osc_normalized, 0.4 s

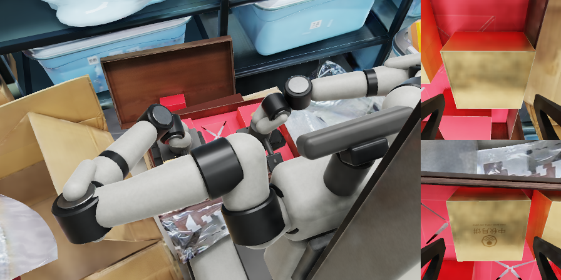R 275 3 69, 0 7 -100, -3 100 7, 88. L 325 200 84, 18 7 -98, 2 100 8, 89. Camera -263 322 1082, 51 -19 -84, -34 -94 0

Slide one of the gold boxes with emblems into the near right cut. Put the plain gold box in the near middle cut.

[0.001, 0.010, -0.118, -0.001, -0.001, 0.001, -1.00, 0.000, 0.006, -0.083, -0.001, 0.005, -0.002, -1.00]
